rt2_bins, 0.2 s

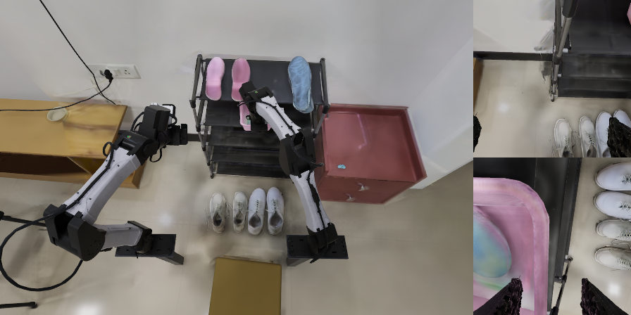R 485 -118 219, 22 -14 -97, -97 -2 -22, 43. L 352 201 388, 70 -6 -71, -6 -100 2, 90. Camera -143 -46 1118, 47 3 -88, 1 -100 -2

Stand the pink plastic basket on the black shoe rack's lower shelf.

0 129 128 137 130 124 128 136 128 128 128 128 128 128 12
